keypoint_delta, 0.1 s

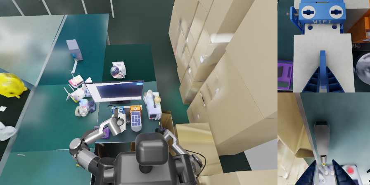R 209 1411 513, 0 84 55, -100 0 -1, 30. L -185 1236 513, -3 86 51, 100 -1 8, 10. Camera 1450, 0 83 55, 100 0 0

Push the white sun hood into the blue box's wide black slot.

R500500500496500500505500500 L500500504490500499509500501
